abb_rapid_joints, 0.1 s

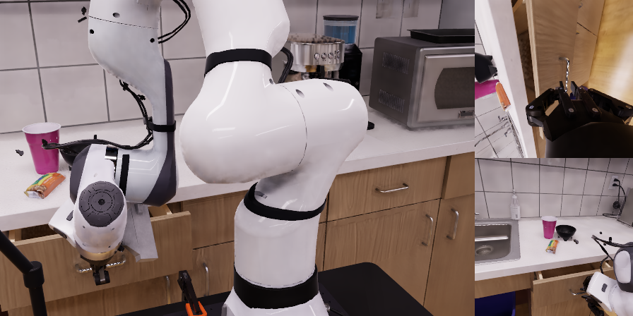R joints 12 33 19 -143 -143 136 72, 423 222 90, 69 3 -72, -72 -4 -69, 25. Camera -532 246 666, 88 -32 -35, -34 -94 0
MoveAbsJ [12.3,33.0,18.9,-142.9,-143.3,135.5,71.5], vmax, fine, tool0;
g_MoveTo 25.0;

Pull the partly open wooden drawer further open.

MoveAbsJ [12.2,38.1,17.7,-138.6,-144.9,134.9,71.2], vmax, fine, tool0;
g_MoveTo 25.4;
